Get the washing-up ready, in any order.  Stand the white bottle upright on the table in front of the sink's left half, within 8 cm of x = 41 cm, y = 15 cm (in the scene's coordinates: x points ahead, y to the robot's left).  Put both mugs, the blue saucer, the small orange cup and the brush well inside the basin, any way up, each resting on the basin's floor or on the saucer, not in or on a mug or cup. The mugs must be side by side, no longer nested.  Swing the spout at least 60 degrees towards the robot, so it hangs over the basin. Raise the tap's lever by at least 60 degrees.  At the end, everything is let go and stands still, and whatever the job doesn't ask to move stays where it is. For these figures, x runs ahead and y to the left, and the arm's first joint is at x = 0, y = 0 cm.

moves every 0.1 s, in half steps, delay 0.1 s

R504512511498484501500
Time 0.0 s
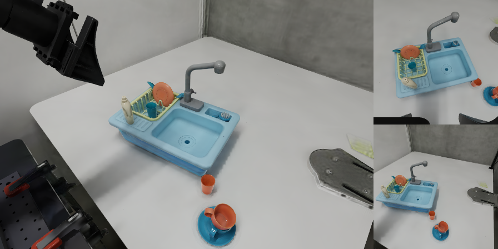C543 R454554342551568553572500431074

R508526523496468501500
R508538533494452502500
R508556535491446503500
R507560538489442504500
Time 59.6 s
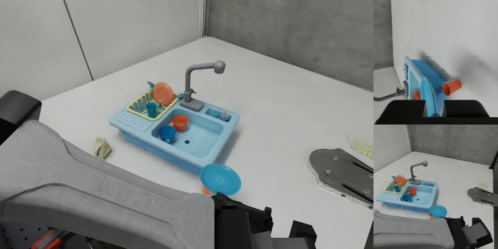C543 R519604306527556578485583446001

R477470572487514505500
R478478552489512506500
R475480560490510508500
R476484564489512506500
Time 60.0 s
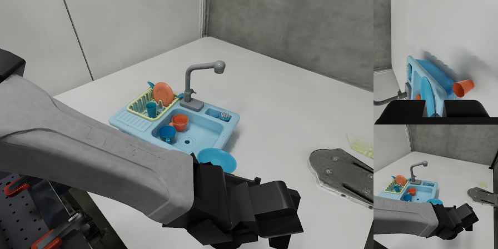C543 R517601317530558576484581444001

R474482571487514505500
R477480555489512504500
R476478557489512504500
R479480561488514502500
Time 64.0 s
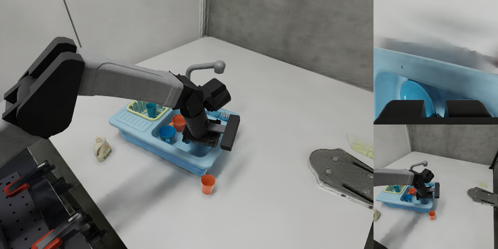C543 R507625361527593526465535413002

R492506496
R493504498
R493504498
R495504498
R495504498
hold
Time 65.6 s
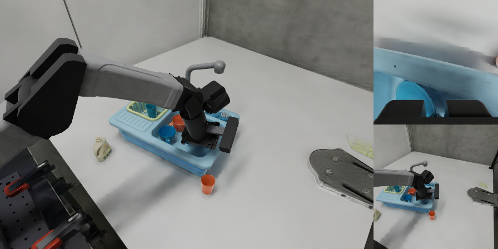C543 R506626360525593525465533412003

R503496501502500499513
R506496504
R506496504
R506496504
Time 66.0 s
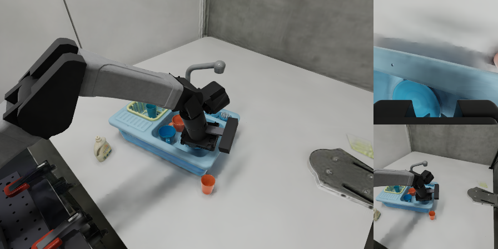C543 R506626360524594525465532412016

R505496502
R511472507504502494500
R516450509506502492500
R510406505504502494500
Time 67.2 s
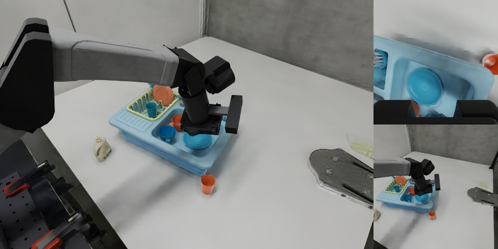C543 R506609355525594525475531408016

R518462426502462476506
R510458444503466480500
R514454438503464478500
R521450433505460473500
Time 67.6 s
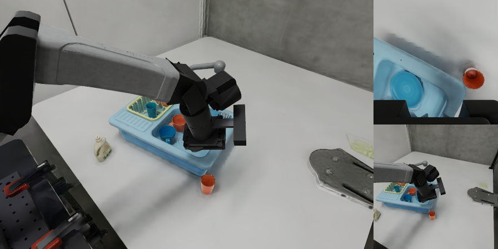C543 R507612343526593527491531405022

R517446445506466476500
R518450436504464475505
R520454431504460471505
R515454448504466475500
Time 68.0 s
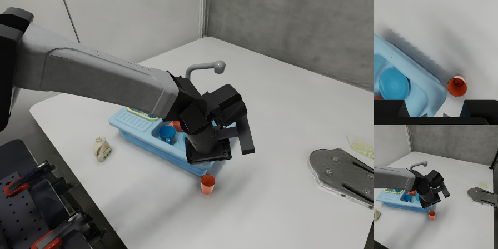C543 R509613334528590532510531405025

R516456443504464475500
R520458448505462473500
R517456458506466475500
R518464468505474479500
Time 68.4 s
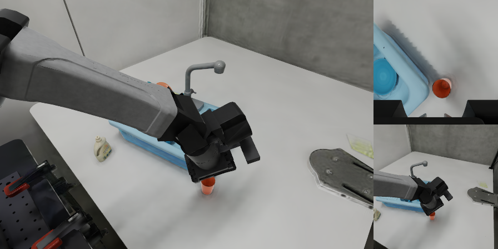C543 R509615326529588537525530408027

R519468483504482482500
R518472491505488483500
R514478493504492488500
R511482490506496492500
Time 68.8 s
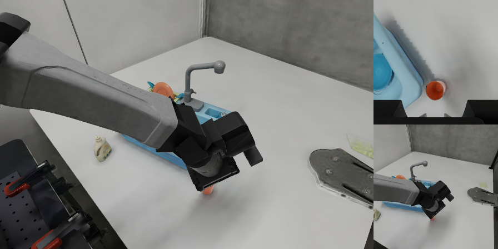C543 R511617322530586540538528412027

R513484489504498492500
R511490488504498494500
R508496487504498494500
R506500487
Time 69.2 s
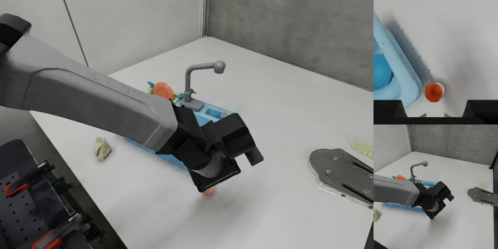C543 R513617322532585542540527413027

R504498488
R503494490
R504492492
R504494492
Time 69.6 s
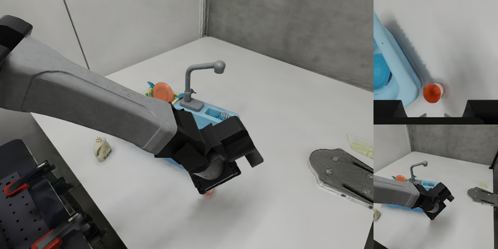C543 R513618321533585542541527413027

R504494492
R504494492
R504494492
R502494495
R499494498
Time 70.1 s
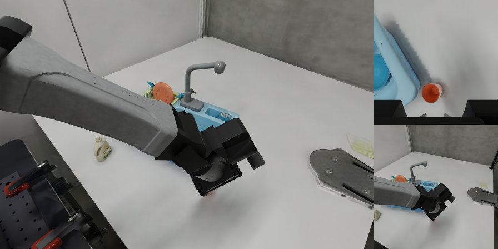C543 R513618320533584543541528413027

R500496500
R501494502
R503492501
R503494501
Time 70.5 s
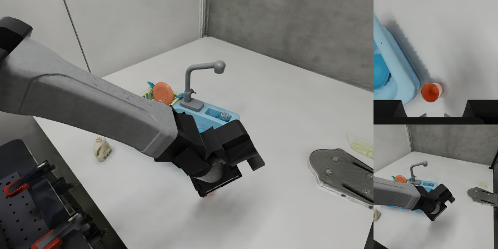C543 R513618320532584543541529413027

R503494501
R503494501
R503494501
R503494501
R503494501
R503494501
R503494501
R503494501
R503494501
R503494501
R503494501
R503494501
R522512513501506496500
R544530527502512493500
R543536525501512496500
R535558526500514500500
R522580526498514507500
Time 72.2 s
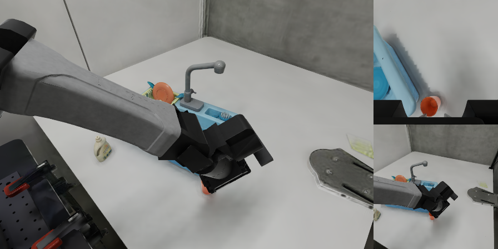C543 R520616322541580544540527413027

R506586517496512512500
R493584509495510515500
R488574502496506514500
R489570500496506512500
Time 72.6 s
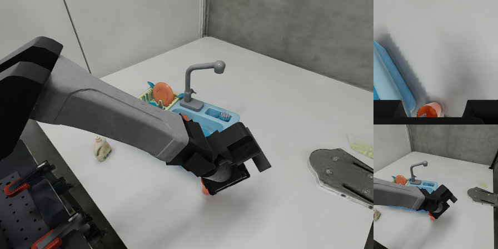C543 R521624324540582542536528411027

R490560501496504512500
R492552501497504510500
R494542502496504508500
R496538501496504508500
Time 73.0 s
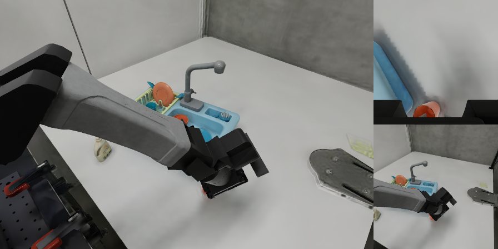C543 R520627324538583541535528411027

R496538501496504508500
R497538503498504507500
R492534503498502507473
R492524503498502505473
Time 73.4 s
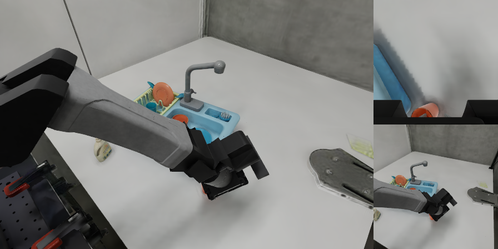C543 R520630324538583540534528410019

R499508503498500501489
hold
hold
hold
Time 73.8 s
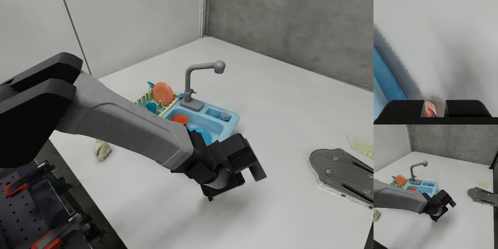C543 R520632324537584539533528410002

R509488488501500497498
R517476477502500495498
R523454470502500493498
R525436468502498493498
R523400469502498493498
R522364477504498492498
R523332488504496488498
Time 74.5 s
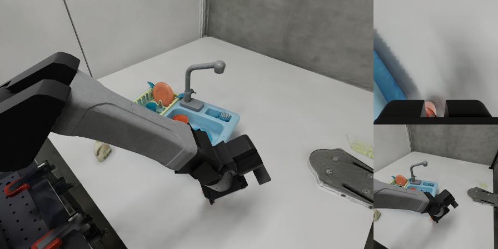C543 R519629321532587537530528409002

R535344496508496480498
R537334497508496476498
R523334492507496485498
R512330487505496490498
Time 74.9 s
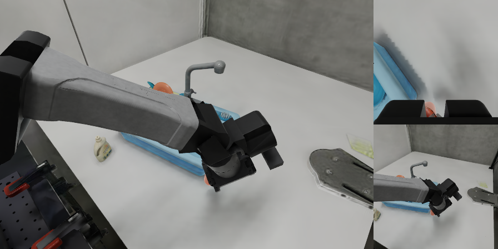C543 R520614320532587537530528409002

R521358488507496483498
R524390491507498478498
R514424491507498483498
R507442491505498490498
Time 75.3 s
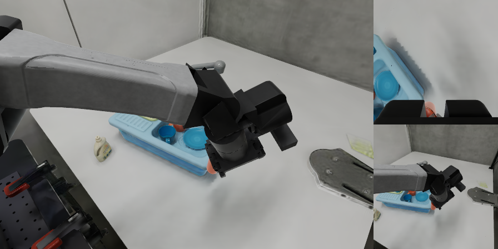C543 R521601320532587537531528409002

R505444490505498490498
R507444491504498488498
R508448493504498488498
R505456496505498490498
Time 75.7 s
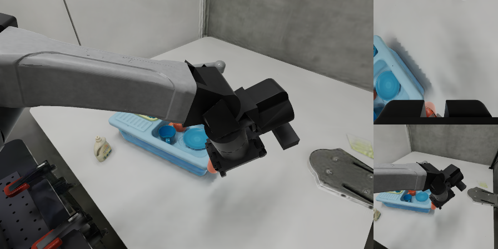C543 R522599319534586538531528409002

R502478499502498495498
hold
R496516499
R496518499
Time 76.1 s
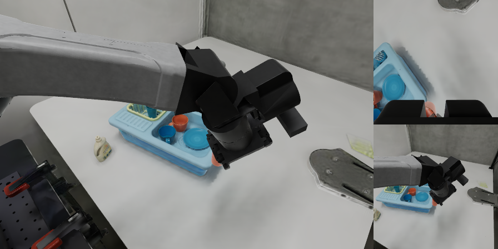C543 R523592319538583540534528410002

R496518499
R496518499
R496518499
R496518499
R496516499
R497514499
R498512501
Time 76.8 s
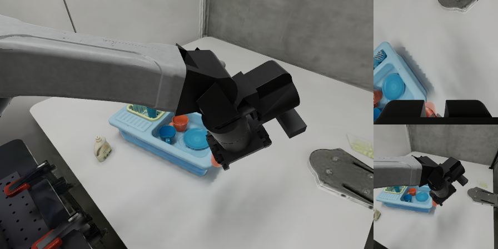C543 R523592319537584540534528410002

R498512501
R498512501
R498512501
R500510500
R500510500
R500508500
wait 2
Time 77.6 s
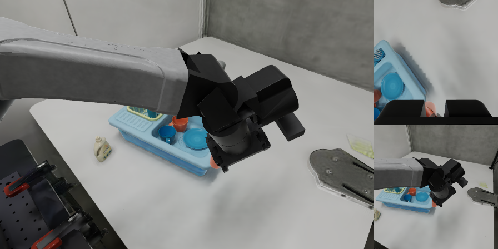C543 R522594319536584540533528410002

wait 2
R492500524497484497498
R483504548496470495498
R477506566494456494498
R470506583493448492498
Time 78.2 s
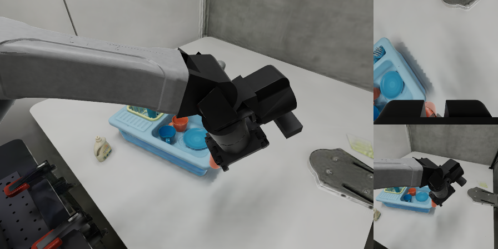C543 R521595321535585540539526412002

R474498588494444489498
R481488585495444487498
R488480581497446484498
R488482581497446484498
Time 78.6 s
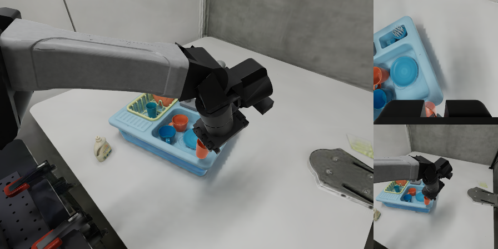C543 R515599333523587544561522424002

R485488577497446484498
R486494575497444484498
R486504567497446486498
R490512561499448485498
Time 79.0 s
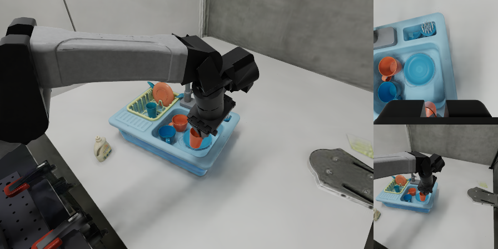C543 R512600345515588546580517442002

R494532549502464487498
R499548539502478489498
R497550529502488493498
R488552513500492500498
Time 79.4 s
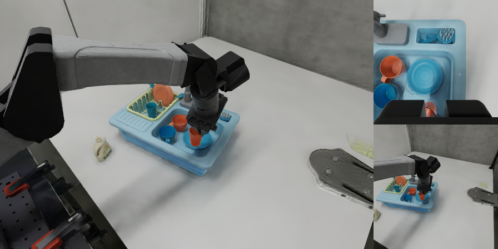C543 R512607352513586549589511456002

R491548510
R489544506
R489538506
R492532507
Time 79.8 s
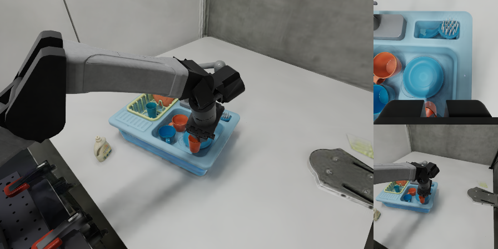C543 R512615352513586549590510457002

R492526507
R492518507
R489516506
R489518506
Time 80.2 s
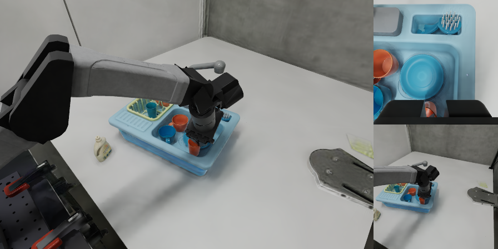C543 R511618352513586549590511457002

R487518505499496504498
R487516505
R490510508
R492506507
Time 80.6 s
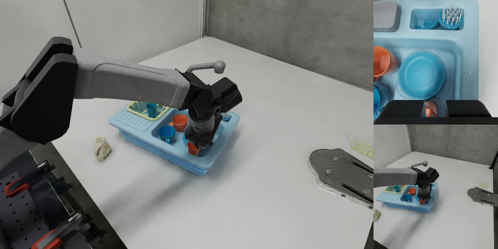C543 R511621352512587548590511457002

R492504507
R492504507
R492502507
R492502507
R492502507
R494502506
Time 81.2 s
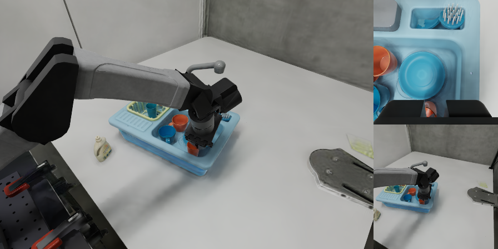C543 R511621352512587548590511457002

R495502504
R496502501
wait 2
R497502499498502501516
R497502499498502501516
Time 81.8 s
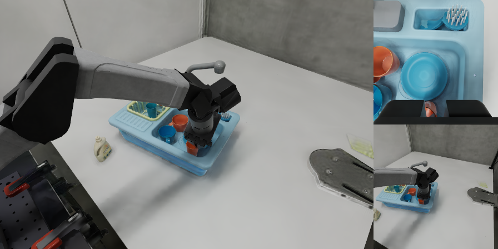C543 R510621353511587549590512459002

R499502498498502501514
hold
hold
R504498499
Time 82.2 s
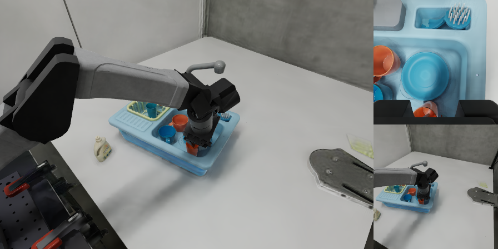C543 R509622353510587549590512459018

R504498499
R509476501502502495500
R514454504504502492500
R513422506504502494500
R513388508503502497500
R533386522519506481505
R551406535536510464505
R526440527540512469507
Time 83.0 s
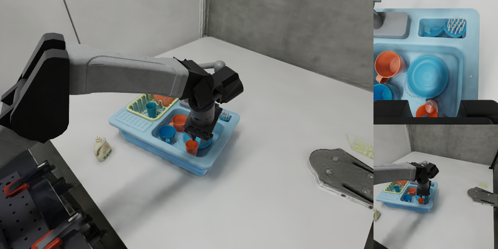C543 R510615353510587549590513458020

R509446520541512477500
R512440523543512476507
R517432524544512474500
R521428524544512474507
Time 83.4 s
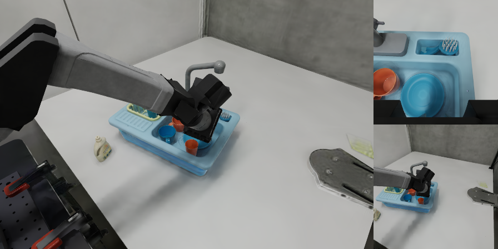C543 R514616359529570565589505455030

R523428522544512476500
R521432518544512476507
R521436516543512476500
R520438514543512476507
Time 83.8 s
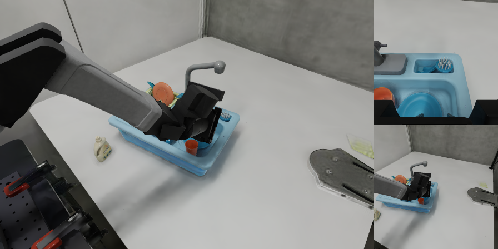C543 R517615364543549576587500451038

R522446513543512476500
R521470518530508489500
R517502519514506504500
R517518519506504506500
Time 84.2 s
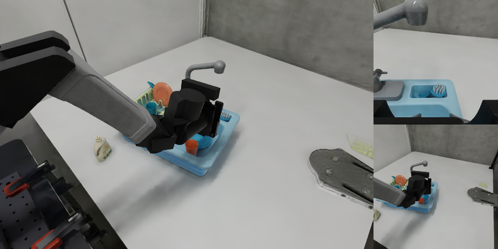C543 R521608368552527581584498446044

R529498522506504500500
R530476525506502494500
R531466527506502492500
R528470524506502494500
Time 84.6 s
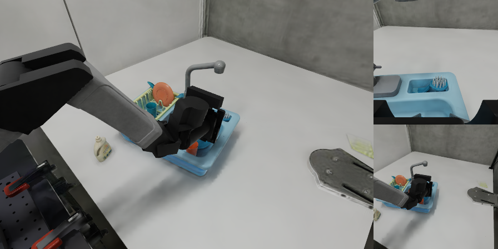C543 R522613369552528581584502445044

R524478521504502494500
R522484520505502496500
R521484518
R518478515505502496500
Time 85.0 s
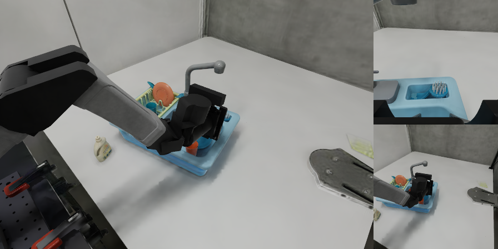C543 R524613372552527581584502445044

R517474511502502495500
R516472509504502494500
R516470509504502494500
R516470509504502494500
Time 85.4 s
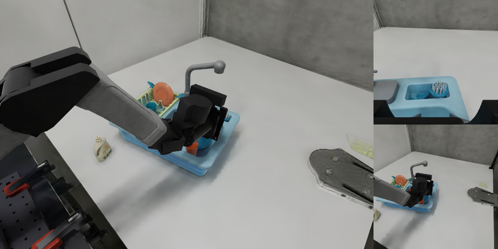C543 R524614373552528581584503445044

R516470509504502494500
R513476508502502495500
R506484504
R503492501
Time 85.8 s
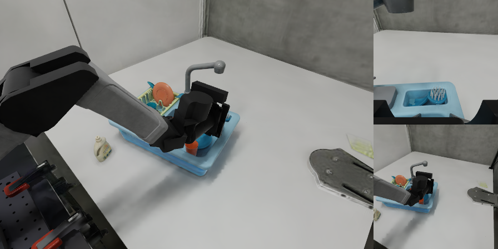C543 R526611374553525581583501445044

R502494499
R502494499
R502494499
R502494499
R502494499
R502494499
R502494499
R502494499
R502494499
R502494499
R502494499
R502494499
R502494499
R502494499
R500494500
R502494499
R521490522501500497500
R540484545502500495500
R542488551504500494500
